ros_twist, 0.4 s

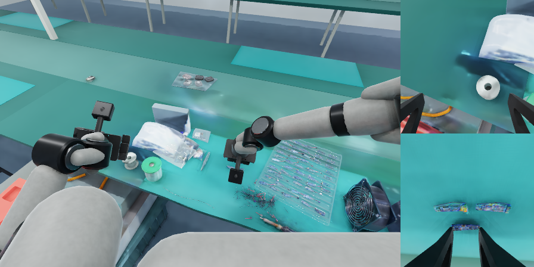R 504 -79 16, 30 -10 -95, 26 96 -2, 27. L 454 330 166, 73 14 -66, -2 -97 -23, 89. Base. Camera 64 63 599, 70 0 -71, 0 -100 0

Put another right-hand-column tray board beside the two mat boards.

right_twist: {linear: {x: 0.003, y: 0.008, z: 0.000}, angular: {x: 0.02, y: -0.01, z: 0.01}}
right_gripper: {position: 0.024}
left_twist: {linear: {x: 0.000, y: 0.000, z: 0.000}, angular: {x: 0.00, y: 0.00, z: 0.00}}
left_gripper: {position: 0.089}
cmd_vel: {linear: {x: 0.000, y: 0.000}, angular: {z: 0.000}}
